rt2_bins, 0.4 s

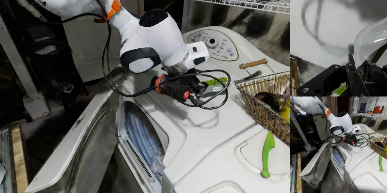R 724 -212 56, 52 -8 -85, -12 98 -17, 11. Camera 285 -541 450, 44 67 -61, 82 -57 -3

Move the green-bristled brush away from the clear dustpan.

0 128 128 128 128 128 128 255
